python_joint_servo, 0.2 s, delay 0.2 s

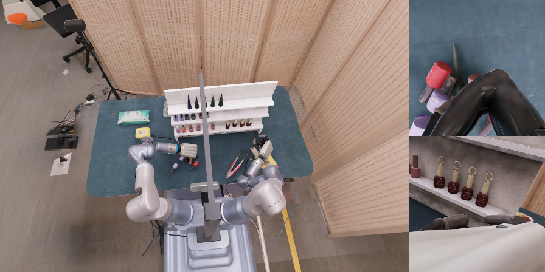R joints 33 -116 9 -57 -28 102 30, 442 -328 109, 89 45 -2, 44 -86 26, 22, tips -11 94 114, -30 115 140, -36 77 107, -45 70 82, -59 66 70. L joints -76 -100 42 -39 101 76 -3, 371 86 26, 1 -2 -100, -10 -99 2, 8, tips -2 94 107, 17 108 141, 21 79 91, 37 76 80, 50 77 62. Camera -143 14 1289, 46 -1 -89, -4 -100 0
right.servo_j([0.579, -2.026, 0.153, -0.999, -0.487, 1.777, 0.516])
right.gripper.move(0.022)
right.move_thumb(-0.011, 0.094, 0.114)
right.move_index(-0.030, 0.115, 0.140)
right.move_middle(-0.036, 0.077, 0.107)
right.move_ring(-0.045, 0.070, 0.082)
right.move_little(-0.059, 0.066, 0.070)
left.servo_j([-1.330, -1.746, 0.731, -0.677, 1.756, 1.320, -0.046])
left.gripper.move(0.008)
left.move_thumb(-0.002, 0.094, 0.107)
left.move_index(0.017, 0.108, 0.141)
left.move_middle(0.021, 0.079, 0.091)
left.move_ring(0.037, 0.076, 0.080)
left.move_little(0.050, 0.077, 0.062)

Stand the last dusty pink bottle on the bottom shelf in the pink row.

right.gripper.move(0.027)
right.move_little(-0.059, 0.066, 0.069)
left.servo_j([-1.366, -1.682, 0.722, -0.940, 1.728, 1.283, 0.136])
left.gripper.move(0.007)
